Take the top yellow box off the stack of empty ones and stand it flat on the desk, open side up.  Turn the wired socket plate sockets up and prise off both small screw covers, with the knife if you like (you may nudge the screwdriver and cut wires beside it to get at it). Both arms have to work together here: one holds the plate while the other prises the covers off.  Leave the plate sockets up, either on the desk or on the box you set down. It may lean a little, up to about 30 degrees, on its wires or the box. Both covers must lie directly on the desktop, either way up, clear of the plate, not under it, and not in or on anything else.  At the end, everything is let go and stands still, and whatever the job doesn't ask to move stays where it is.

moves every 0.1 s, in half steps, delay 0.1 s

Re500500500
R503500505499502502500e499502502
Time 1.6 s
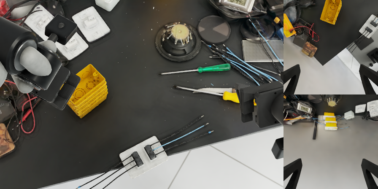C566 R555677337479562576404500474089e614690256 L453683338497597524588514454089e426622258

R504498509498502506500e501502504
R500496515497504510500e500504506
R501492519498504514500e499504510
R502490523497506518500e499506510
R504486526496506522500e499508512
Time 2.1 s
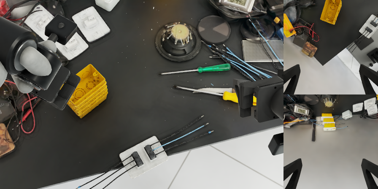C566 R554677340475563574404490476089e614691257 L453683338497597524588514454089e426622258

R505486530496508524500e500508516
R504484534495508528500e499510518
R503484538494508530500e499510520
R503482542494510531500e498510522
R503482544493510533500e498510524
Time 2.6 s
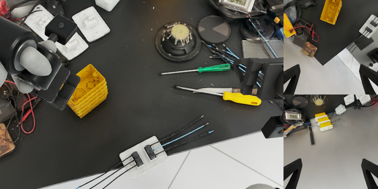C566 R553675347465561571407467482089e613693261 L453683338497597524588514454089e426622258

R504482547491510535500e497510526
R503482550491510535500e497510528
R500484554488510536500e496512532
R498486555488510538500e493512533
R497486557486510540500e493512533
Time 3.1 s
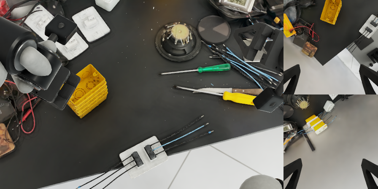C566 R552673359452556567421438495089e613696268 L453683338497597524588514454089e426622258

R494490556486510540500e493510535
R489492557484510539500e490510537
R484498560482510537500e489510541
R480500561480510536500e489506543
R473502557478508536500e486504544
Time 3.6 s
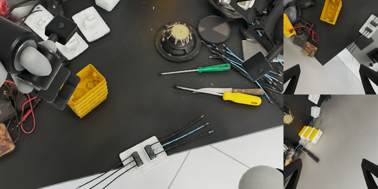C566 R548674374438549562448416515089e611698277 L453683338497597524588514454089e426622258

R467508555477506533500e484504545
R459512553475506531500e482502545
R450516549474506528500e482500547
R441520543473504526500e480498546
R435524537472504522500e478496546
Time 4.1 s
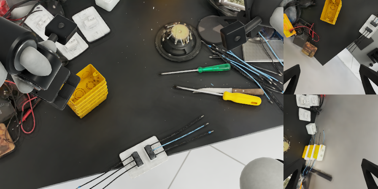C566 R534682387426545551476413542089e606699289 L453683338497597524588514454089e426622258

R428528531470504519500e478492546
R418532520469500515500e476488545
R415538511470500511500e474488545
R413540502471500507500e474486543
R409544491471498501500e472482542
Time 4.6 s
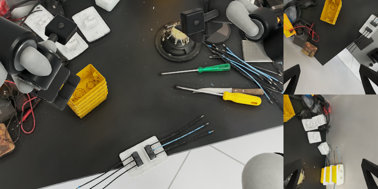C566 R512694389421549536486428568089e600697299 L453683338497597524588514454089e426622258

R411548483472498497500e473480540
R414548472475498493500e471478538
R419554462476498490500e472476534
R425558454477498486500e472474534
R436560446478496482500e473474532
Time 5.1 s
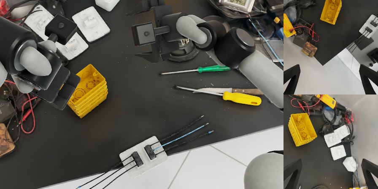C566 R492709380423561520480448583089e594693307 L453683338497597524588514454089e426622258

R447560443481496478500e474472528
R458562439484496475500e475470526
R467564436488496474500e476470523
R479564437491496473500e476470521
R493566438493498471500e477470519
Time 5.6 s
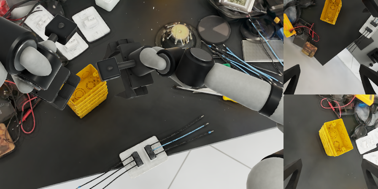C566 R480730359440580501466473590089e587685314 L453683338497597524588514454089e426622258

R505562441495498470500e479470517
R517558444497496470500e480470513
R525554453500496469500e480472513
R534554457502498469500e480472511
R539548461504498470500e483472510
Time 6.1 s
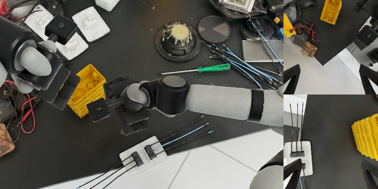C566 R484746343461592495459487590089e583680317 L453683338497597524588514454089e426622258

R544542466503498472500e485474509
R545536477505498474500e486476507
R546532483507498475500e488478505
R545528485508498477500e488480505
R542522488507496479500e491480504
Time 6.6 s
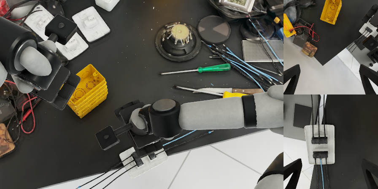C566 R497758332487599495454498589089e579674319 L453683338497597524588514454089e426622258

R539518494506498483500e493482502
R535512499506498485500e493486502
R529510499505498487500e496488501
R520506501504500491500e496492501
R511504505503500495500e498494501
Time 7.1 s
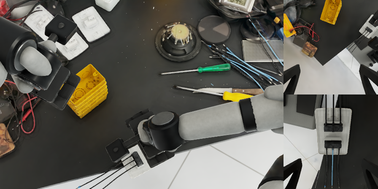C566 R505761330499600498453501588089e578671319 L453683338497597524588514454089e426622258

R507502504e500496500
R503500503
R503500503
R503500503
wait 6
R500522506502500501472
R500544508500500500472
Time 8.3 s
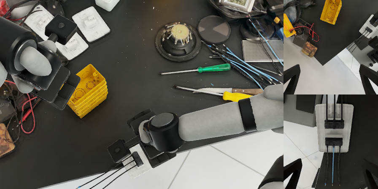C566 R506762331500600500453500588083e577671319 L453683338497597524588514454089e426622258

R497560503498500501485
R493558494
R493538494
R493530494
R491530496
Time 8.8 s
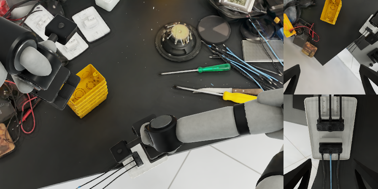C566 R506772333501600500454501589060e576677319 L453683338497597524588514454089e426622258

R493530494
R493522494
R493516496
R493516496
R493518496
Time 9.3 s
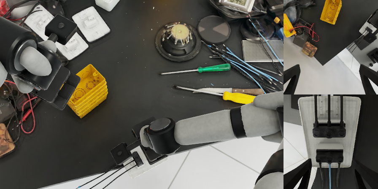C566 R506778333501600500454501589060e574680319 L453683338497597524588514454089e426622258

R493518494
R493518494
R493512496
R493506496499500502469
R493504496499500502469
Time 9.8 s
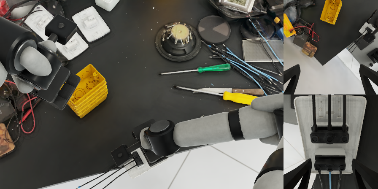C566 R506781333501600499454501589054e574682319 L453683338497597524588514454089e426622258

R495502497499500502482
R497504497499500502489
R497504497499500502489
R497504495499500502489
R499504496
R497504495
R497502495
R497502495
R497504495
R497502495
R499502496
R499502496
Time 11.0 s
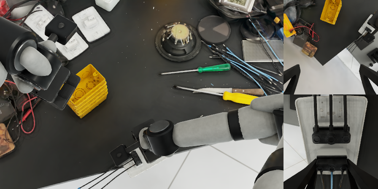C566 R506781333500600500454500589042e574682319 L453683338497597524588514454089e426622258

R497502495
R497502495
R497502495
R499502496
R499502496
R502480494
R504458493
R513436499498500506490
R522424512497502510490 Le519478490
R523436514496502507490 Le524472488
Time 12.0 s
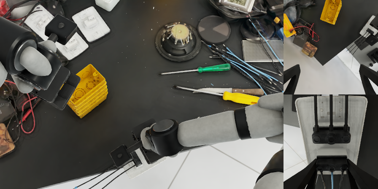C566 R507772331495600499453499588042e579677317 L453684337498598522588512454089e427621258

R524438521494502517490 L500490506
R527436522487504528490 L502492507
R529452522491506518490 L498504499
R535456524492506516490 L499506498e523478490
R525442515487502528490 L498504499e526476488
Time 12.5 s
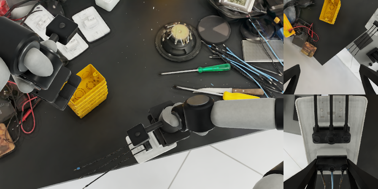C566 R512760336477597492455497589042e593666311 L453684337498597523588513454089e429618256

R522448518493502521490 L501492502
R534456519491504518490 L501494504
R524444510485502527490 L497504497
R526452519491504520490 L499504498
R534456521489504518490 Le516486494
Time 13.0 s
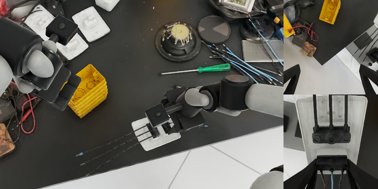C566 R516747341457589486457493590042e601659303 L453683337498597523588513454089e432616255

R529446516484502529490 Le516486494
R521456516491502520490
R527466517491504518490 L519508505507500496500
R514458508484502529490 L535520507514500493500
R513458514486504531490 L553532503518500488500
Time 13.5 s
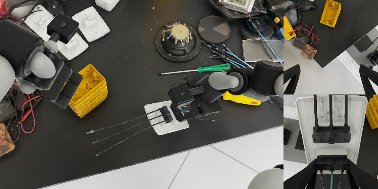C566 R521737345439576479460493591042e605655298 L456684339499596528588514455089e433615255

R517470515487504528490 L560534507522500485500
R506482502488502522490 L542528505518500488500e516488486
R499486502490502522490 L541534502514502485500e515488489
R495484503489502526490 L553530512519504482500
R499488504490502522490 L554530506517506484500
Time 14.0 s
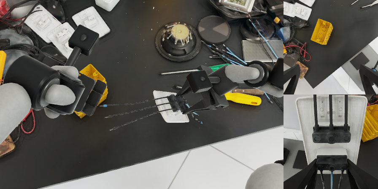C566 R523731347422558475465493593042e607657298 L468691342511589545589512456089e434614253

R494488498490500524490 L545544501513506481500
R487484501488500532490 L547552504515508475500e497512512
R493490502490500522490 L531542500509506482500e506502508
R492492498488500524490 L537538501511508482500
R489482501487500534490 L555534512521512474500
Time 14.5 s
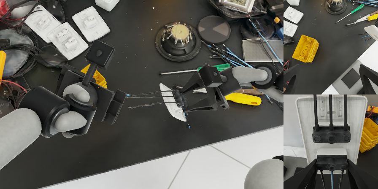C566 R522729347411536472468495595042e606665299 L481698346530575559588503452089e431619256

R490484506486502538490 L550556499516516471500
R490488499485502535490 L539560492514518471500
R487486501487502536490 L532542496518518472500
R489484503486502538490 L523540491517520473500e483540525
R491484504486502538490 L514536493517520473500e482544522
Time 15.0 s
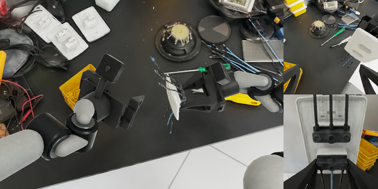C566 R520726349404502473473497596042e604677300 L492708347556553564579491439089e426629262

R491486502486502538490 L512534495517520475500
R491486502489502534490 L515536491517520473500
R493488502490500530490 L513538489517520473500
R495488503492500523490 L516540488517522475500
R497488503495500519490 L518536488517522475500
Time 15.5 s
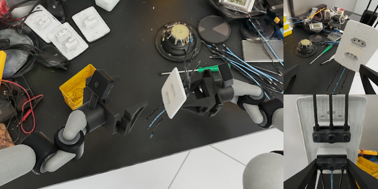C566 R518724349406476476475501597042e602688300 L495713348574528562566487426089e422642268

R498488501499500510490 L517532490519522474500
R499492502 L518530488519524474500
R501492502 L516534486519524476500
R499492502 L517532484519524474500
R499492502 L515532483519524474500
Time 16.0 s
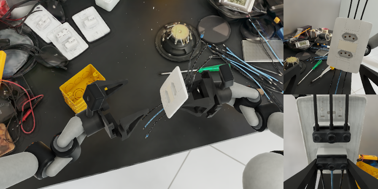C566 R518724349408470477475501597042e601691299 L498719348587498550549489414089e421662275

R499492502 L515534483519524476500
R500494500 L515532483519522474500
R499496502 L514530485519522474500
R499496502 L521526485516520477500
R499496502 L526518488513516481500
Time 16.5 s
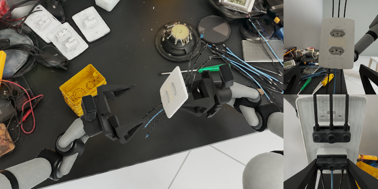C566 R518724349408470477475501597042e601691299 L500726346590468529530498405089e426686278

R501496502 L523508490507512489500
L520500493503506497500
L518496496
Re503508495 L519494499
Re504508493 L519494497
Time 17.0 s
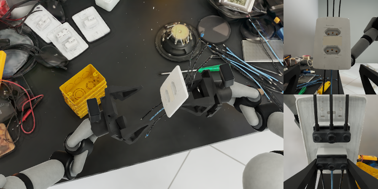C566 R518723350408469477476500597042e601691299 L503726346589462526527499404089e430693278

R499504496 L520496495
R499514489 L518496494501506502500
R501508496 L512498493501506502500
L508500492
L506502491
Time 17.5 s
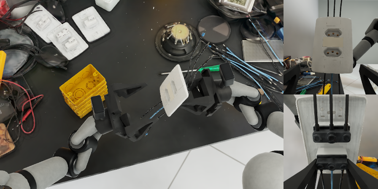C566 R518723349408469477476500597042e601691299 L506725347589461526527499404089e431693280

L506502491
L506502491
L506502491
L505500495
L503500497
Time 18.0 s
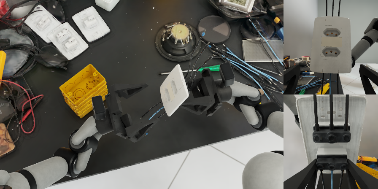C566 R518723350408469477476500597042e601691299 L506725347589462525526499404089e431692280

hold
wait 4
L512490501
L523478506504502501500
L530470510
L535468509504502499500
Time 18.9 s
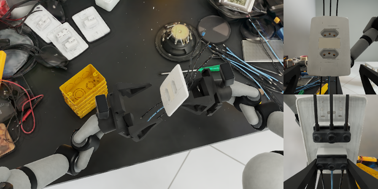C566 R518723350408469477476500597042e601691299 L509723347590463523525501403089e431691281

L532476504
L526484505
L519490505
L518494503
L516494502
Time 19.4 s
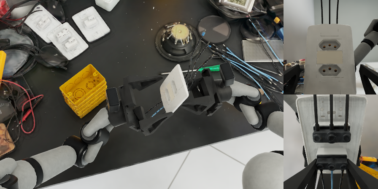C566 R518723350408469477476500597042e601691299 L515719348590462521524503403089e433689284

L515492504
L515492504
L514494502
L513496499
L508498500
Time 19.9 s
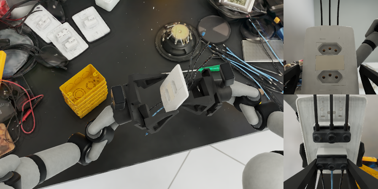C566 R518723350408469477476500597042e601691299 L517718349590462521524503403089e435689285

L506496502
L504498501498500499478
L504498501500500500478
L502498499500500500489
L502498499500500500489
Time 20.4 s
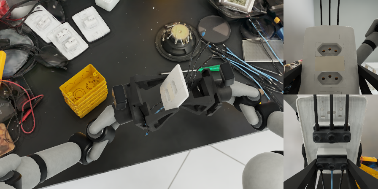C566 R518723349408469477475500597042e601691299 L518717349590462521524503403080e435689286

L504498499500500500489
hold
hold
hold
hold
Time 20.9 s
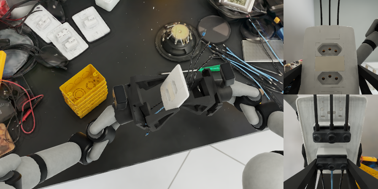C566 R518723349408469476475500597042e601691299 L518717349590463521524503403080e435688286

R499500498500500500521
R500500500500500500521
R500500500500500500515
L495502503
L495502503
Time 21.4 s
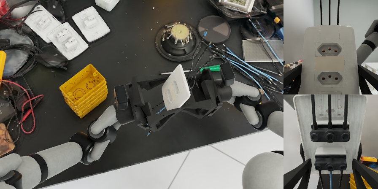C566 R518722349408469476475500597061e601691299 L519717349590462521524503403080e435688286

L495502503
L495502503
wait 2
R519506505
R541514511
R562522516501500490500
R570524518503500480500
R550514515504502485500
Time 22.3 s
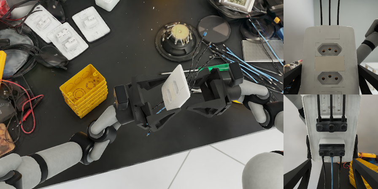C566 R527727351406475476475500597061e603689298 L519717349590462521524503403080e435688286

R545510512506502479500 L499512498498500508490
R550510513510498470500 L495522497496500515490
R563510519513500460500 L486536496493498525490
R565512521511502459500 L482542497492498529490
R563512519511502459500 L480548497491498533490
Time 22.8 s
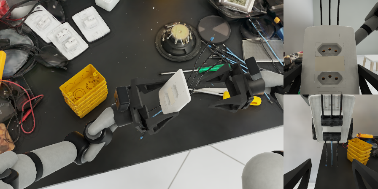C566 R539729354403498474474500597061e606681298 L518723348594475522523502403080e434684286

R563516519510502461500 L480550497492498537490
R565516519510502461500 L481552495492498537490
R565514519511502459500 L483548495493498535490
R561512520512502462500 L485546494491500535490
R557512519511502466500 L483548494490500537490
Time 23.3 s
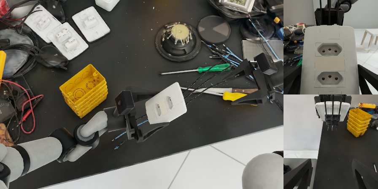C566 R554734357409533476474500597061e609670297 L513737347597508524524501403080e432674287

R546524514507502473500 L483546495493500535490
R534532511506500479500 L485548494493500535490
R523538508504502485500 L487548493493500535490
R512536509504502491500 L492546492493502535490
R505538505 L492546492491502535490
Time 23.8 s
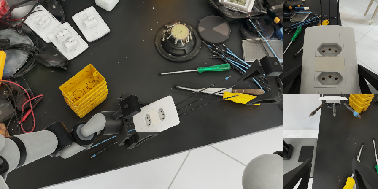C566 R563741359418553478475500597061e609668297 L507752345588542523525500403080e434666289

R502544501 L489548493491500535490
R499546498501500498500 L491548494493500533490
R498546499 L492548492493502533490
R496540501 L494544492492502529490e512502509
R492542498 L493542496495500526490e508510508
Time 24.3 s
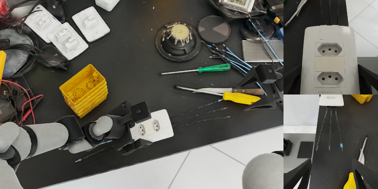C566 R564753359419555479475500597061e607675299 L502767343568571516524499403080e439663292

R481542495501502502460 L500538500498498514490
R472540495501502504460 L502546492497500510490
R454534488498500508469 L504544493
R439530486497500510490 L501538496
R449520489497500510500 L503526497
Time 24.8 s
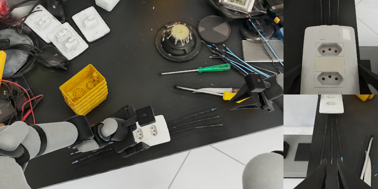C566 R556761358417552480476499597015e604683300 L501776343562577516525500403080e441667294

R444518483497498510500 L505514497
R437520481497500512500 L507508498
R425522478496500514500 L506506500e495514497
R449516483496500509500 L506504500e493512496
R453516484496500507500 L504502499
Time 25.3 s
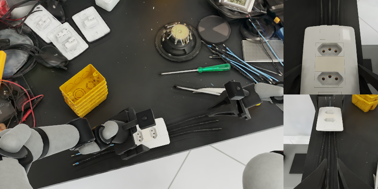C566 R541766354412543478475499597015e601689300 L502778344562577516525501403079e441670294

R444516485497500510500 L499506496
R433518478497500512500 L501506496
R434526477495498511500 L503504497
R449528483496500507500 L502504499
R466522489
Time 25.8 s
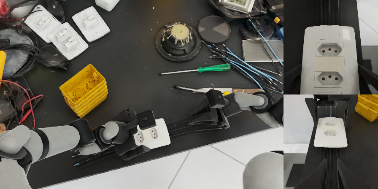C566 R530770350410536476475500597015e598695300 L502779343562577516525500403079e441671294

R480522497499502502500
R486524498
R489524495
R487514495
R493512502e491520494
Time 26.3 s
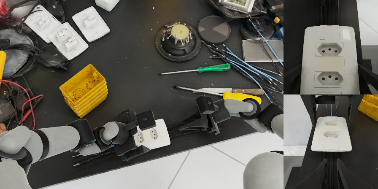C566 R524775348409535476475501597015e594701300 L502779342562577516525500403079e441671294

R497514503e491520496
R493516494
R490520489
R494518492
R495514495
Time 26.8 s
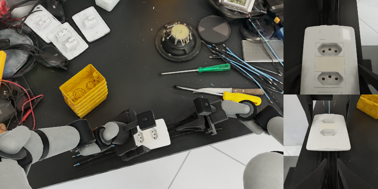C566 R523778349409535478476500597015e592703300 L502779343562577516525500403079e441671294

R498504499
hold
hold
hold
R492500492499496502500
